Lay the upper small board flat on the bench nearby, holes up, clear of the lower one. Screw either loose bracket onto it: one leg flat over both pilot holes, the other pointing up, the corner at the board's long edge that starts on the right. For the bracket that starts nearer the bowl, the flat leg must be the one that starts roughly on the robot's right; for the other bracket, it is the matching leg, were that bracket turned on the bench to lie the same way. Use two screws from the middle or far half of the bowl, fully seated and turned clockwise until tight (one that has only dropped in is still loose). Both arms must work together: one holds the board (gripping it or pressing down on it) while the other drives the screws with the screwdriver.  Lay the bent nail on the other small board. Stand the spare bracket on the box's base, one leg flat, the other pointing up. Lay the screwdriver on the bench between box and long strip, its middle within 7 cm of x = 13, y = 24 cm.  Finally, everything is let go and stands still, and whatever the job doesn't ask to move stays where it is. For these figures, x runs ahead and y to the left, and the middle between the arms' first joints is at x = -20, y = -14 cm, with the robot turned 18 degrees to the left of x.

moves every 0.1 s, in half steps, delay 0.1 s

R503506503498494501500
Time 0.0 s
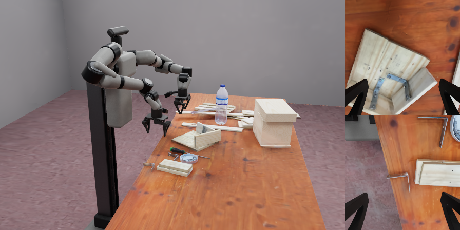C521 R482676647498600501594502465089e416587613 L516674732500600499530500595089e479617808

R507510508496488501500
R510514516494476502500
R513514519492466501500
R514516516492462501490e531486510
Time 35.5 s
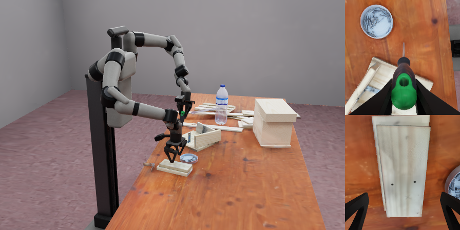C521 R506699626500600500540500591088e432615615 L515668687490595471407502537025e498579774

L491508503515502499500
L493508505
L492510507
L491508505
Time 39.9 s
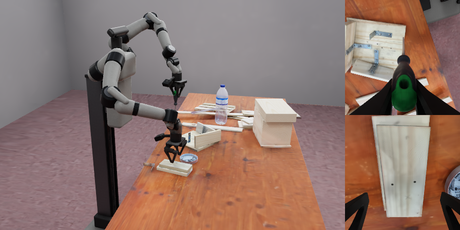C521 R506699626500600500540500591088e432616615 L507647717500600500421500561025e468546779

hold
R500514500
R501526497
R501532504
R501530510
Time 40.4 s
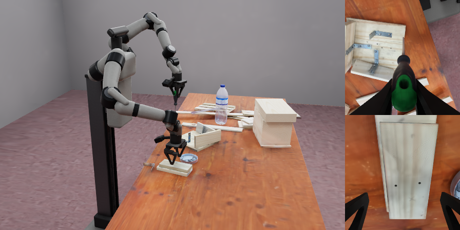C521 R506703624500600498541501591088e432617615 L507647717500600500421500561025e468546779

R503522509
R504516505
R504514505
R503512508502498499500
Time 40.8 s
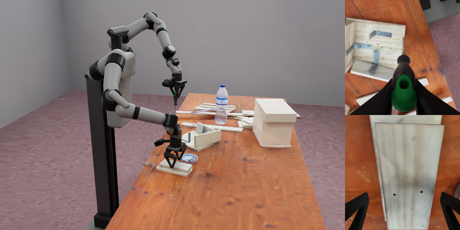C521 R506706625500600499541501591088e433619616 L507647717500600500421500561025e468546779

R503510508
R504508505
R504510505
R503512508
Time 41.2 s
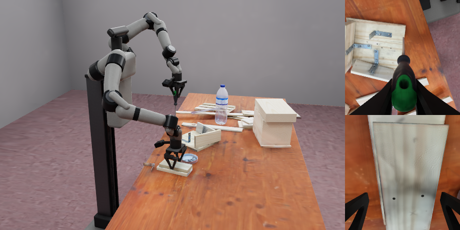C521 R506708625500600499540501592088e433621617 L507647717500600500421500561025e468546779

R503508508502498499461
R503504508502498499461
R504500505502500499475
R504500505502500499487
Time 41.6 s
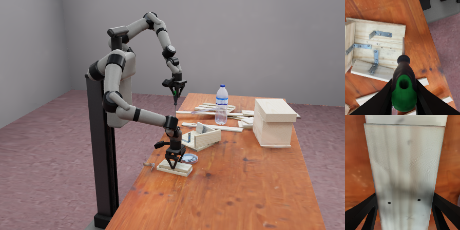C521 R506709625500600499539501592064e434622617 L507647717500600500421500561025e468546779

R504500505502500499487
R502500506502500499487
hold
hold
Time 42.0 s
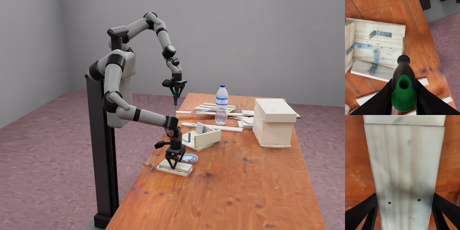C521 R506709625500600499539501592064e434622617 L507647717500600500421500561025e468546779

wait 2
R498494507500496500490
R496488514500490500490
R491484522500478500490
R488484526500468500490
R486490526498464501490
R489490527496464501490
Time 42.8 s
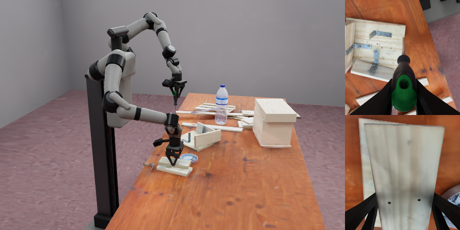C521 R505706631500600501521499598064e434622617 L507647717500600500421500561025e468546779

R487494536498464501490
R489494546500462500490
R488496549500462500490
R483500553500462500490e510492503
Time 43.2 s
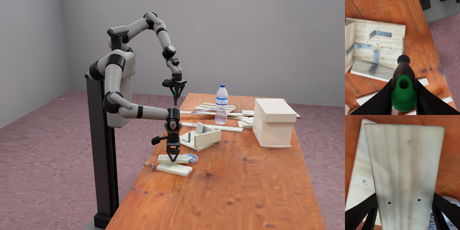C521 R503705639500600499495501600064e435623618 L507647717500600500421500561025e468546779

R480502556500462500490e511486502
R488496551499462498490
R500488540498464494490
R490494555499462498490e519486506
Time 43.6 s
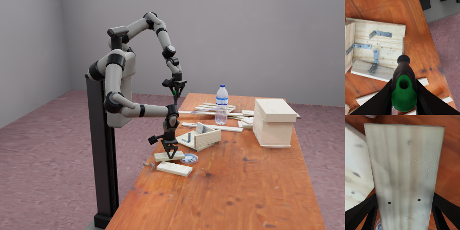C521 R499706648500600500471500596063e436623619 L507647717500600500421500561025e468546779

R482502557500462500490e524474507
R489500553499462498490
R504490541498464494490
R498492549499462496490e534464511
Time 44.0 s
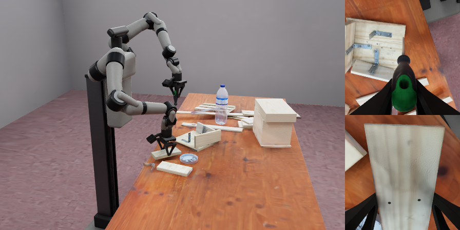C521 R495707660499600500444500583064e440620621 L507647717500600500421500561025e468546779

R490500550499462498490e539454514
R501496538499462496490
R510494528498464494490
R503496533499464496490
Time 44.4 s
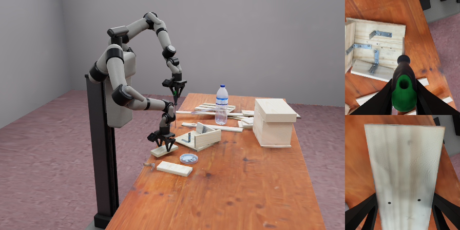C521 R491707669498600500426498567064e446614624 L507647717500600500421500561025e468546779

R498500530499462498490
R509496520498462494490e555422540
R515496514497468492490
R513500512499474496490
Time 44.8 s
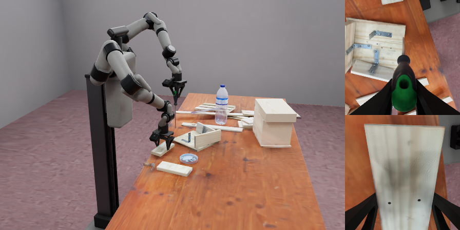C521 R489709675499600499410499543064e456603630 L507647717500600500421500561025e468546779

R509504507501484497490e525468527
R504506499499494498490
R511506496
R504512499e516486520
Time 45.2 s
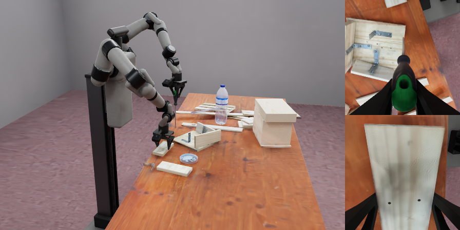C521 R489710677499600500407499537064e460599634 L507647717500600500421500561025e468546779

R504510499e519480525
R508504497497496497490
R516504497498498494490
R509508497
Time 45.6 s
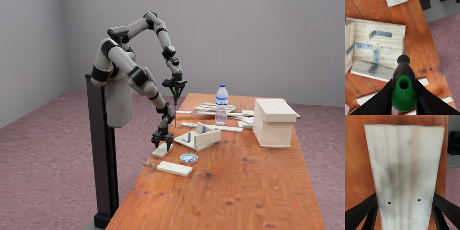C521 R489712677498600501407498537064e462597638 L507647717500600500421500561025e468546779

R507508495e515480524
R508504497e515478524
R506500498
R505500496
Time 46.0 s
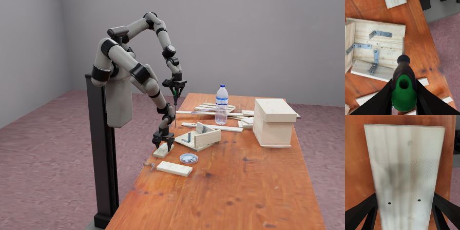C521 R489713678499600501407498537064e464595640 L507647717500600500421500561025e468546779

R506500494
R506500494
R503500497
hold
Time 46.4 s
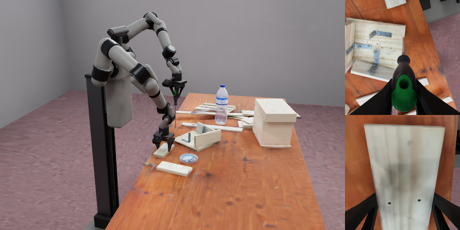C521 R490713677499600501407499537064e464595640 L507647717500600500421500561025e468546779

hold
R500500500500500500514
R499500498500500500512
R499500498500500500510
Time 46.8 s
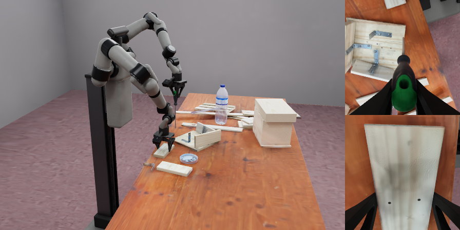C521 R490713677500600501407499537070e464595640 L507647717500600500421500561025e468546779

hold
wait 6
R502480499
R503462497
R515432488500508500500
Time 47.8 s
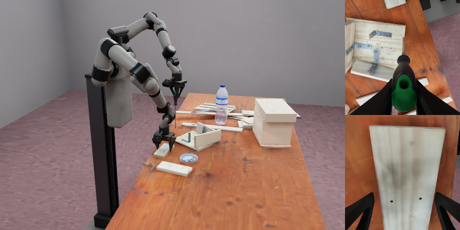C521 R491710677501600500407501536074e463591640 L507647717500600500421500561025e468546779

R520416480501514502500e487420507
R538420470500526500486e487430505
R546434467497532499486
R539460465501536502476
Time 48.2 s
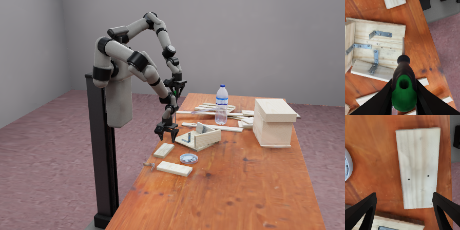C521 R496696673501600500412501547064e461580641 L507647717500600500421500561025e468546779

R547472458501538502485
R552484454500540500477
R549496457501538502485
R543514459501538504478
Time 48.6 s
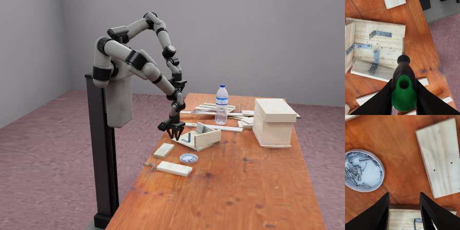C521 R507691663501600499430501571028e461581639 L507647717500600500421500561025e468546779

R544524463503538501487
R540538475503536501490
R533546480503534501500
R517534494503522501500
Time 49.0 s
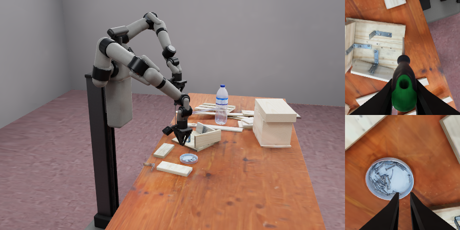C521 R517697654501600499452501588012e463587639 L507647717500600500421500561025e468546779

R509532501501516504500
R511534500501516502500
R511536502502516499500e507540502
R503532503503514501500
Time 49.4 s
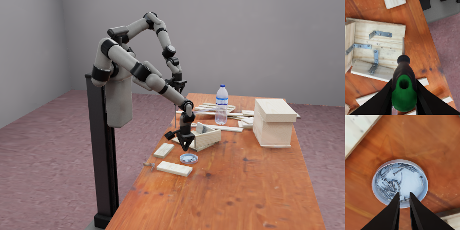C521 R519703653501600499462501592012e465594640 L507647717500600500421500561025e468546779

R502524499503510501500
R499520498501506502500
R503516508
R504514511503502501500
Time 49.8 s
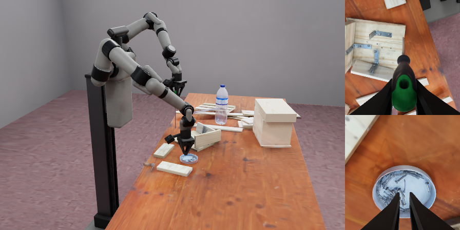C521 R519707652500600499467501594012e465598640 L507647717500600500421500561025e468546779

R503512508
R502512506502504499500
R502512506
R502512506
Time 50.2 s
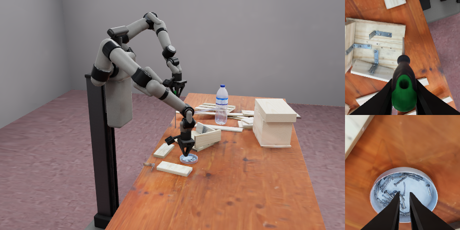C521 R519709651500600499468501595012e466600641 L507647717500600500421500561025e468546779

R504508505
R505504509
R505502509
R503502509
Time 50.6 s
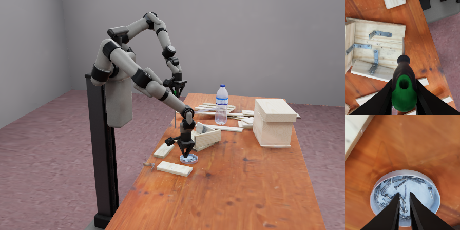C521 R519710651500600499469501595012e466601641 L507647717500600500421500561025e468546779

R503502509
R503500509
R502500506
hold
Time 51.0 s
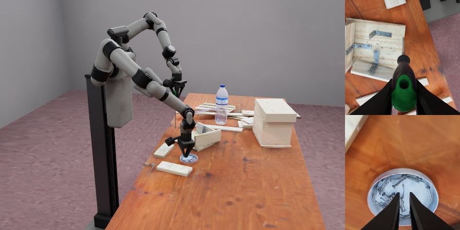C521 R519710652500600499469500595012e466601641 L507647717500600500421500561025e468546779

hold
R501508502
R501514502
R497516503
R497512503
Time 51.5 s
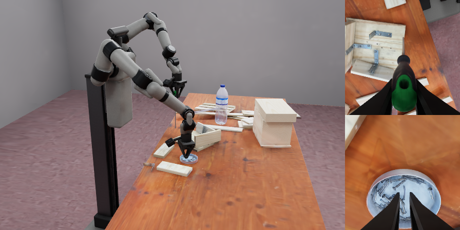C521 R520712652500600499469501595012e466602642 L507647717500600500421500561025e468546779

R499510503
R501506502
R499508504
R499508503
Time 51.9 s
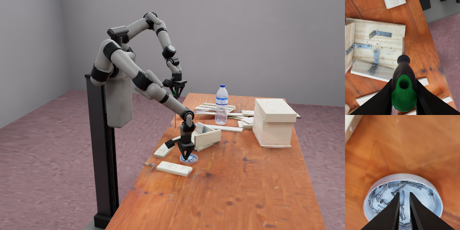C521 R520713652500600499469501595012e467604642 L507647717500600500421500561025e468546779

R499508503
R499504503
hold
hold
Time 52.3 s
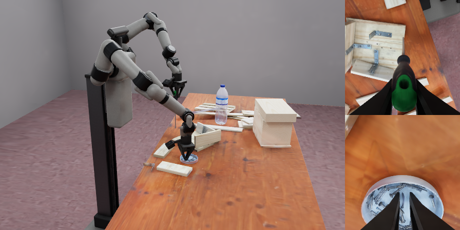C521 R520714652500600499469501595012e467604643 L507647717500600500421500561025e468546779

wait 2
R499502503501502502488
R499502503501502502488
hold
R496502499
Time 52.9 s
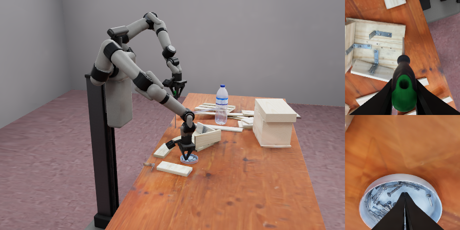C521 R520714652500600500469501595000e467605643 L507647717500600500421500561025e468546779

R496502499
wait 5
R497492499
R497482497
R491460480499508498500
R485444459497516497500
